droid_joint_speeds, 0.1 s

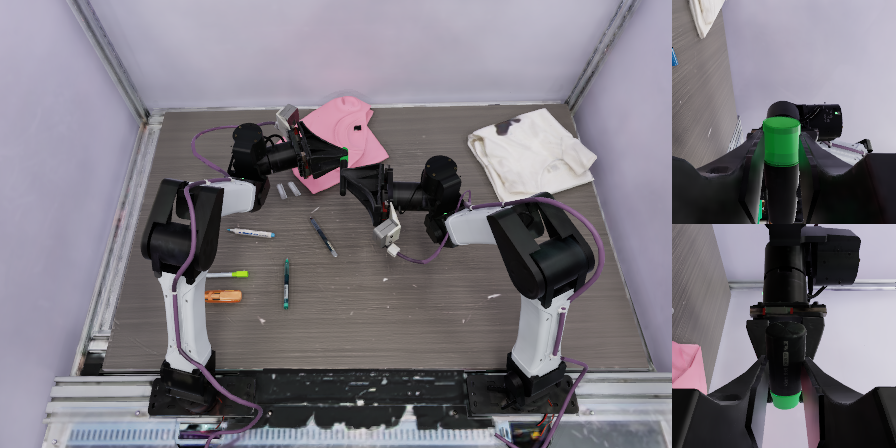R joints 25 112 53 58 -62 -91, 379 20 193, 5 100 0, 0 0 100, 25. L joints -13 123 71 52 59 -90, 441 31 194, 30 -95 0, 0 0 100, 25. Camera -159 15 966, 49 3 -87, 0 -100 -3

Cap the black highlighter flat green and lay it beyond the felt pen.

[0.18, -0.02, -0.06, -0.01, -0.60, -0.04, 1.00, 0.14, 0.04, 0.06, 0.06, -0.59, -0.07, 1.00]
